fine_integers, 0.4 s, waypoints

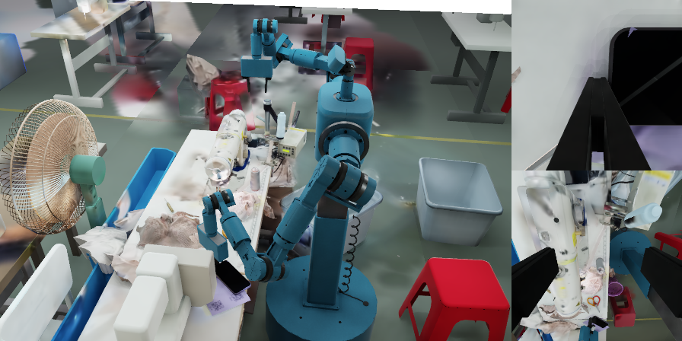R 381 -394 428, -2 -1 -100, -100 2 2, 72. L 446 336 20, -3 -4 -100, -73 68 0, 0. Camera 119 1552 1308, 11 -82 -56, -99 -14 0
38052,-39388,42766,21818,-22262,-126,7200,44624,33559,2046,12335,-28367,361,0

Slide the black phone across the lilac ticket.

38052,-39388,42766,21818,-22262,-126,7200,41909,36716,1994,13128,-28058,302,0
